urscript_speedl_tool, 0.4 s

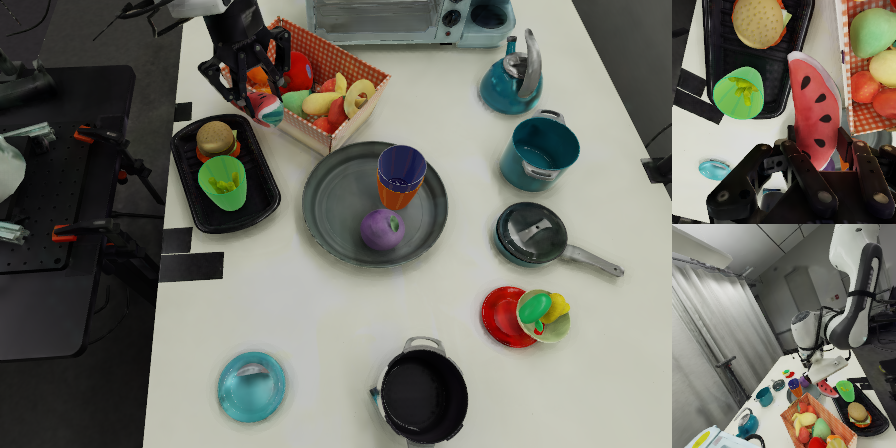R -114 517 472, 16 96 -24, 80 1 59, 46. Camera 692, 0 89 45, 100 0 0

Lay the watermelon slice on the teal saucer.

speedl(in_tool([-0.080, -0.071, 0.049, 0.00, 0.16, -0.04]), a=5)
rq_move(238)
